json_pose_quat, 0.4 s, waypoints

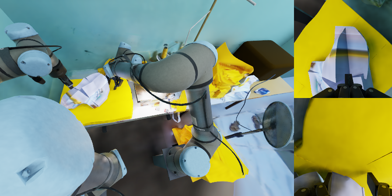R 578 98 57, -38 43 -82, -75 -66 0, 64. L 510 308 192, -4 -1 -100, 77 64 -3, 0. Camera 69 4 740, 46 -19 -86, -22 -97 10
{"right": {"position": [0.578, 0.098, 0.057], "rotation": [0.123, -0.868, 0.394, 0.276], "gripper": 0.064}, "left": {"position": [0.510, 0.308, 0.192], "rotation": [0.015, -0.424, -0.906, 0.011], "gripper": 0.000}}

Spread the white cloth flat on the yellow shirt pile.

{"right": {"rotation": [0.122, -0.868, 0.394, 0.275]}, "left": {"position": [0.514, 0.309, 0.190], "rotation": [0.013, -0.418, -0.908, 0.018]}}
